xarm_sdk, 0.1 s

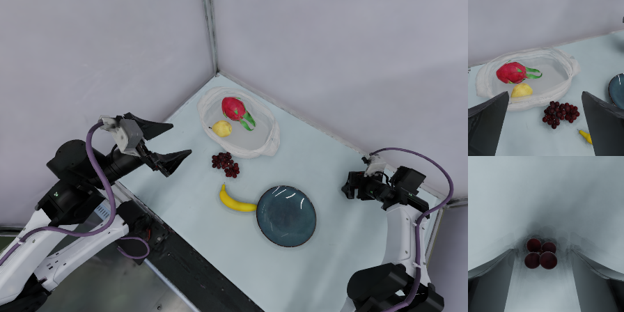R 583 -251 22, 44 38 -81, 65 -76 -1, 67. L 254 264 323, 96 -28 0, -28 -96 -6, 88. Camera 149 1 751, 33 25 -91, 60 -80 0
right.set_servo_cartesian([582.8, -251.5, 22.4, -179.6, -35.8, 40.4])
right.set_gripper_position(643)
left.set_servo_cartesian([254.1, 264.2, 323.0, -90.8, -86.4, -105.5])
left.set_gripper_position(850)

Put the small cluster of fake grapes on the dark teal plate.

right.set_servo_cartesian([585.0, -250.7, 21.3, -180.1, -35.6, 40.1])
right.set_gripper_position(249)
left.set_servo_cartesian([254.0, 264.2, 323.1, -90.5, -86.4, -105.8])
